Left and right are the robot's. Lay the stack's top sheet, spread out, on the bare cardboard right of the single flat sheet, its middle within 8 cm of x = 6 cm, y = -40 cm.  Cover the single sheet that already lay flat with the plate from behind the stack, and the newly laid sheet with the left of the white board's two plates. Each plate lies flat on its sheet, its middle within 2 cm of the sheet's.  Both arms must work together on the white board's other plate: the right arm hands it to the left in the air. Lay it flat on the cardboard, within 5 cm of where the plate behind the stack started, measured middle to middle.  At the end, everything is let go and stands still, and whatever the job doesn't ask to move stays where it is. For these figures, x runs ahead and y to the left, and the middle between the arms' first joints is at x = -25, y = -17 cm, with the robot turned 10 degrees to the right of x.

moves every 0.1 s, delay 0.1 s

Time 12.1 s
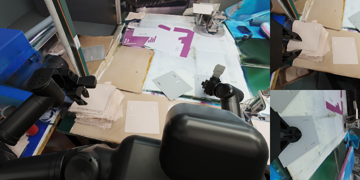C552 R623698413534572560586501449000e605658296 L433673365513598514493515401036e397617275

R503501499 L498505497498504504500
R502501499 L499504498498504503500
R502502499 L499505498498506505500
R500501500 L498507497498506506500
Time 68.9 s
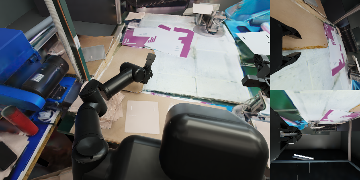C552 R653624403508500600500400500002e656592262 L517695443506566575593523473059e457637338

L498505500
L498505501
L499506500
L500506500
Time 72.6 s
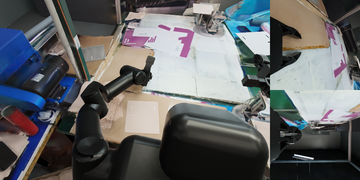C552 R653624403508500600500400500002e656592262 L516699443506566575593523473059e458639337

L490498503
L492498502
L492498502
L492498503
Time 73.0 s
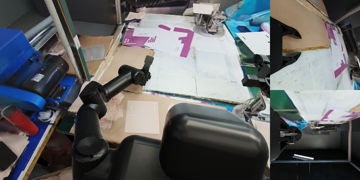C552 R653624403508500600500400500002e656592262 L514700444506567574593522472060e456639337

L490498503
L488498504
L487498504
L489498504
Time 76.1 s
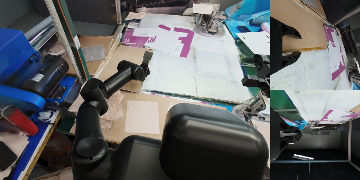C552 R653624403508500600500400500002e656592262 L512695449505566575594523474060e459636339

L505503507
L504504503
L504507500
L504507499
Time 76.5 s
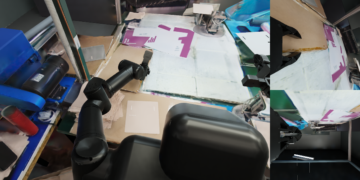C552 R653624403508500600500400500002e656592262 L512696451505566575594523474060e462635340

L504508498
L504508497
L504507497
L504507497
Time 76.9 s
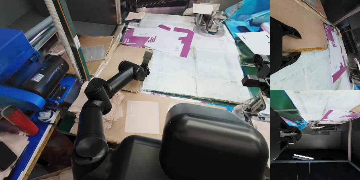C552 R653624403508500600500400500002e656592262 L512698452505566575594523474060e462635340

L504508498
L504507497
L504507496
L503506496
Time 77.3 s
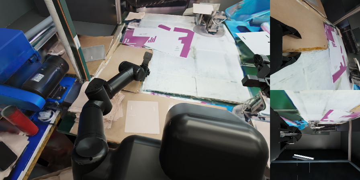C552 R653624403508500600500400500002e656592262 L513699452505566575594523474060e463636340

L503506496
L503505497
L503505497
L502505497
L502504498
L502503498
L502503498
L501503498
L501503498
L501503498
L501503498
L501503498
L501503498
L501503498
L501503498
L504503498
L507503497
L510503497
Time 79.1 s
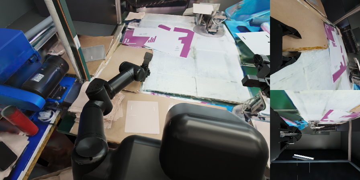C552 R653624403508500600500400500002e656592262 L514699452505566575594523473060e463636340

L512503497
L513503497499501500500
L513503497499502500500
L512503497499503500500
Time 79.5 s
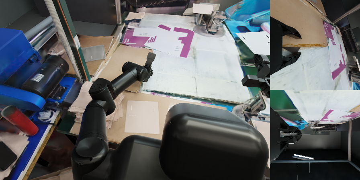C552 R653624403508500600500400500002e656592262 L518699451506566575593523473060e467636340

L512503497499503500500
L511503497499503501500
L510503497500503501500
L508503498
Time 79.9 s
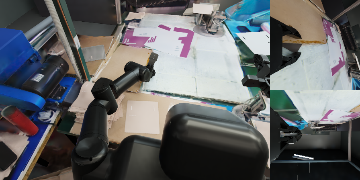C552 R653624403508500600500400500002e656592262 L523699451509566575592523469060e469636340

L504503498
L504503498499502500500
L503501499
L504501499
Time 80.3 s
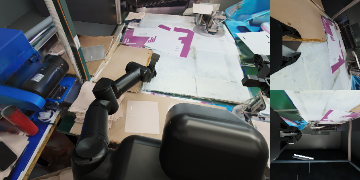C552 R653624403508500600500400500002e656592262 L525700450511566575592522467060e470636341

L506501499500502500500
L505501499
L502501499
L501501499
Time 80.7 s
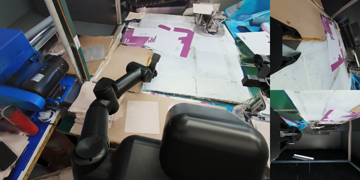C552 R653624403508500600500400500002e656592262 L527700450512566575591522466060e470636341

L501501499
L501501499
L501501499
L501501499
L501501499
L501501499
L501501499
L501501499
L501501499
L501501499
L501501499
L501497499
L501493499
L501489500
L500484502
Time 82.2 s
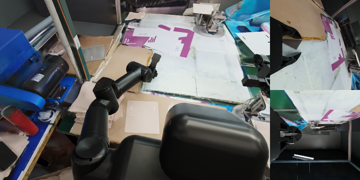C552 R653624403508500600500400500002e656592262 L527700449512567574591522465060e470635341

L492484504501498500500
L485485506502496500500
L481489505502495499500
L483492503501496499500
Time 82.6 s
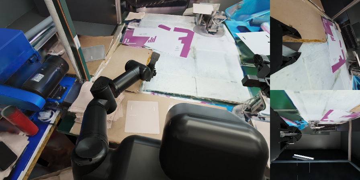C552 R653624403508500600500400500002e656592262 L523697449509567574592523468060e467635341

L482493503501496499500
L483491504501496499500
L489492504501497500500
L492493504
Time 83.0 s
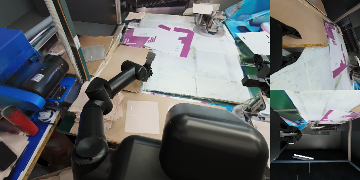C552 R653624403508500600500400500002e656592262 L516697448505568573593523472060e463635340

L491494503
L490495503
L495497504
L500498504
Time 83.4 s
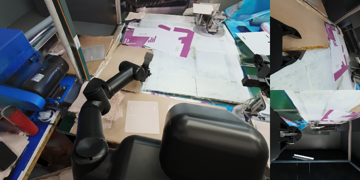C552 R653624403508500600500400500002e656592262 L513698448505568573593523472060e461636340

L499498505
L499498504
L499499504
L499499503
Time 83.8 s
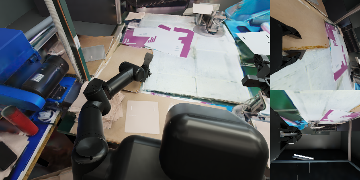C552 R653624403508500600500400500002e656592262 L514699449505567574593523473060e461636339

L498501502
L498503502
L498503501
L498502500
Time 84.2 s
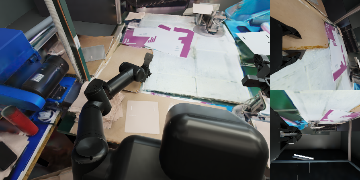C552 R653624403508500600500400500002e656592262 L514699449506566575594523473060e462637339

L497502500
L497502500
L497502500
L497502500
L497502500
L497502500
L497502500
L497502500
L497502500
L497502500
L497502500
L502502499
L507502498
L516502496500502500500
L522502495500504500500
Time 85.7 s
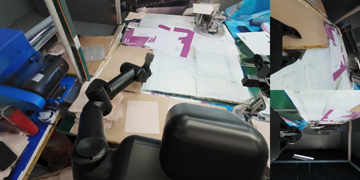C552 R653624403508500600500400500002e656592262 L516699449505566575594523473060e463637340

L524503495500505500500
L524503495500505500500
L523503494500506500500
L523502494500506500500
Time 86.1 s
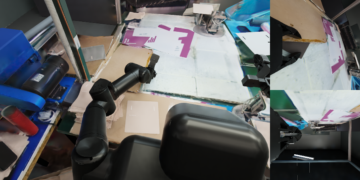C552 R653624403508500600500400500002e656592262 L525699448511565575592523467060e467637340

L522502495501506500500
L524502494501506500500
L522502495501506500500
L524502495501506499500
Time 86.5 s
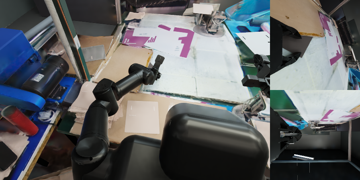C552 R653624403508500600500400500002e656592262 L535699446517563575589523460060e470637340

L520502495501505500500
L516502496501504500500
L512501498501503500500
L508501498
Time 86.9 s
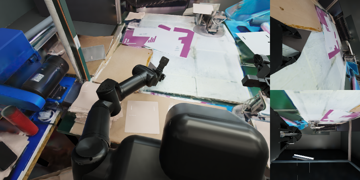C552 R653624403508500600500400500002e656592262 L542699445523562575586523455060e473637340

L507501498
L507501498500502500500
L507501498
L505501499
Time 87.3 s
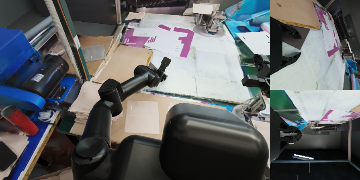C552 R653624403508500600500400500002e656592262 L546699444525561575585523453060e475637340

L506501498500501500500
L506501498501502500500
L506501498
L505501498
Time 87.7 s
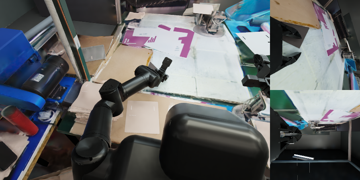C552 R653624403508500600500400500002e656592262 L548699444526561575585523452060e475637340

L503501499e500496502
Le499496502
L497501500
L497501500
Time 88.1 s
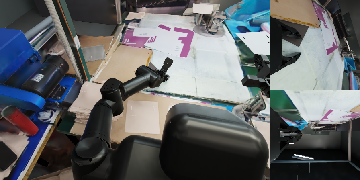C552 R653624403508500600500400500002e656592262 L549699444527561575585522452060e476637340

L497501500
L497501501
L497501501
L498501501
L498501501
L497501501
L497501500
L497501500
L497501501
L498497501
L498493501
L498488501
L499483502
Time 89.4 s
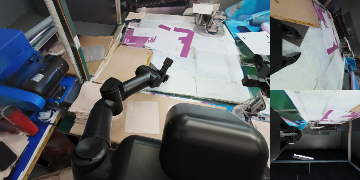C552 R653624403508500600500400500002e656592262 L549699443526562574584523451060e475636340

L486484509500497499500
L473486515500493499500
L477488514501494500500
L480489513501494499500
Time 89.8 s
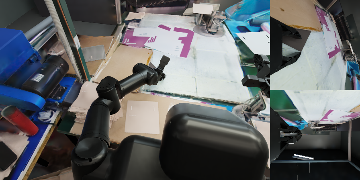C552 R653624403508500600500400500002e656592262 L541698444522564574586523455060e472635341

L473490514500492499500
L476491513500494500500
L477490513500494500500
L473489515500492499500
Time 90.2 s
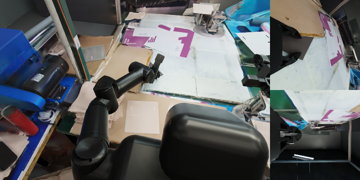C552 R653624403508500600500400500002e656592262 L532698447515566574590523462060e470634341

L477489514501494499500
L480489513501495500500
L481489512501494500500
L479489513501494499500
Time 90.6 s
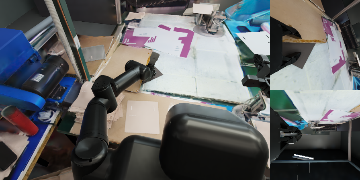C552 R653624403508500600500400500002e656592262 L523698450508567574592523469060e469633341

L487490510501496499500
L489491509
L492492509
L491492509
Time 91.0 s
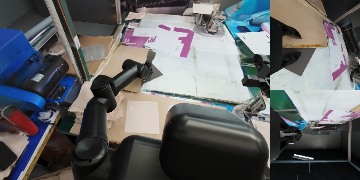C552 R653624403508500600500400500002e656592262 L517698452505568573593523472060e468633342

L495494507
L499496506
L501497505
L502498504
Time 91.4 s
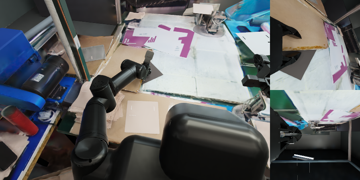C552 R653624403508500600500400500002e656592262 L515699454505567574594523473060e467633342

L501499503
L501499502
L500501502
L500503501
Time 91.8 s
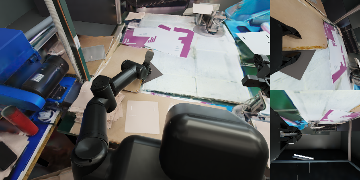C552 R653624403508500600500400500002e656592262 L515699454505566575594523473060e468633341

L500503500
L500503500
L499503500
L499503499
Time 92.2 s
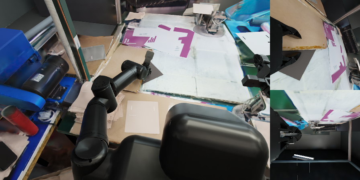C552 R653624403508500600500400500002e656592262 L515699455505566575594523474060e469633341

L499502499
L499502499
L499503499
L499503499
L499502499
L499502499
L499502499
L499502499
L499502499
L503502498
L507502497
L516503496500503500500
L523503495500505500500
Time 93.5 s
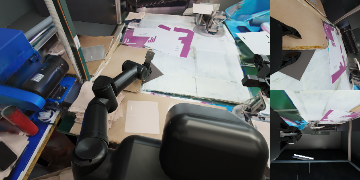C552 R653624403508500600500400500002e656592262 L517699455505566575594523474060e470633341

L526503494499506500500
L527503493499507500500
L526502493500506500500
L526502494500506499500
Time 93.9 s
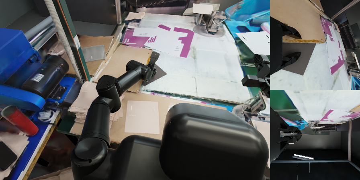C552 R653624403508500600500400500002e656592262 L526699454511565575591523467060e473633342

L527502494501507499500
L525502494501506499500
L526502494501506499500
L526502494502506499500
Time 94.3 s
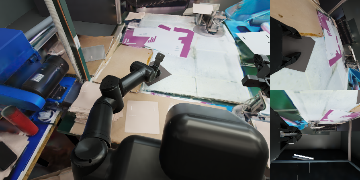C552 R653624403508500600500400500002e656592262 L535699452517564575589523460060e476633341

L500500500500500500500
L500500500500500500500
L495500504
hold
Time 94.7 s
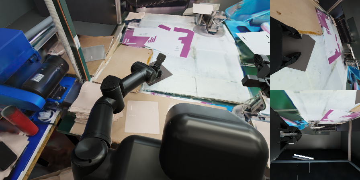C552 R653624403508500600500400500002e656592262 L537699452519563575588523458060e477634341

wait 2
L499501500
L499502500499500501500
L503502498499501501500
L506502495500502501500
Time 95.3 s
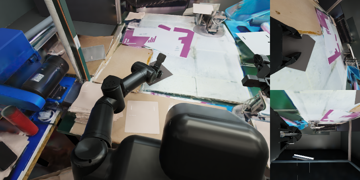C552 R653624403508500600500400500002e656592262 L537699452519563575588523458060e478634341

L511501491500503500500
L516502488500504499500
L517502487501504499500
L517502486501504499500
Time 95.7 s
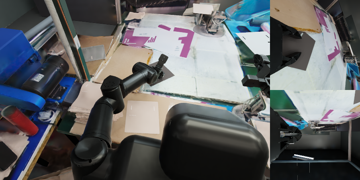C552 R653624403508500600500400500002e656592262 L541699449522562575586523455060e477634341

L518502486501504499500
L518502487501504499500
L517502486500504499500
L516502486500504500500
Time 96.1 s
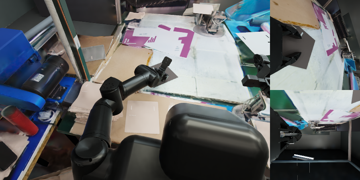C552 R653624403508500600500400500002e656592262 L548698445527560575584523452060e476636340

L517502486501504500500
L518502486501504499500
L518502486500503499500
L517502486500503500500
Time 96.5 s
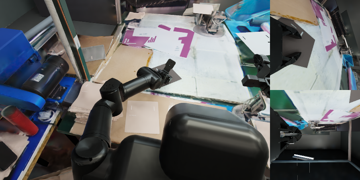C552 R653624403508500600500400500002e656592262 L554698440530559575582523448060e475637340

L519502485500504500500
L518502486500504499500
L518502486500504499500
L518502485500504500500e503498501
